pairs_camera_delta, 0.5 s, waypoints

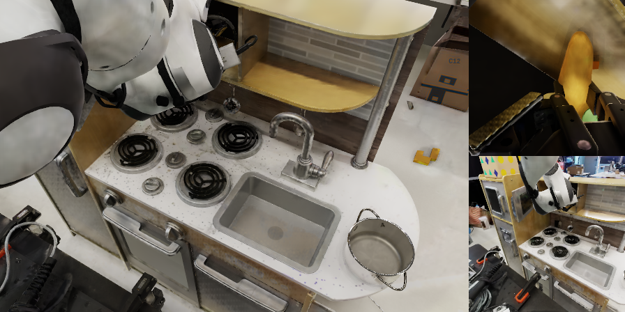R -71 -265 877, 14 -16 98, -92 33 19, 28. Camera 832, 0 -65 -76

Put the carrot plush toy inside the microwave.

position x=+1 y=-6 z=-1 rotation rx=+0.2 ry=+0.0 rz=-0.5 grip=-28
